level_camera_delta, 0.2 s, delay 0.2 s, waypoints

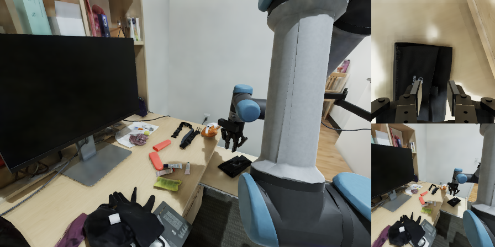R 246 473 688, 0 100 0, -69 0 73, 28. Camera 533, 3 46 89, 100 -6 0

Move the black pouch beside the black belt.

R540560481500515500557
